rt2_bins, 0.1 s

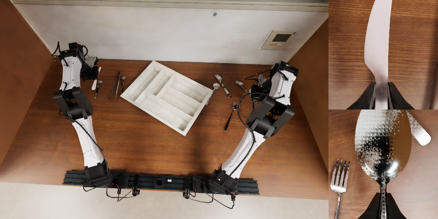R 430 -487 79, 5 0 -100, -21 -98 -1, 6. L 537 415 78, 28 -1 -96, 0 -100 1, 13. Camera -29 -22 819, 45 2 -89, 5 -100 0

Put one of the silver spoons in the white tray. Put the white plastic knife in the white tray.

0 131 138 128 127 127 136 255 128 118 128 128 128 126 255
